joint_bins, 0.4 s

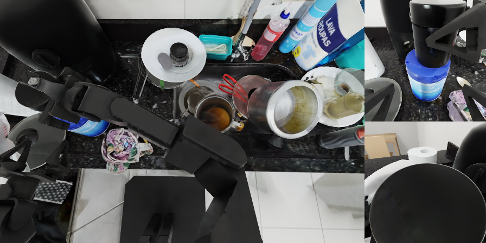R joints -52 5 61 -84 -52 11 36, 451 203 237, 23 91 -34, 97 -25 0, 99. L joints -9 -33 -25 140 6 40 -51, 331 224 201, 94 -1 -34, -1 -100 0, 99. Camera 283 -146 624, 26 2 -97, 1 -100 -1

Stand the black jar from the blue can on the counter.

129 126 127 130 130 129 129 255 128 128 128 128 128 128 128 253
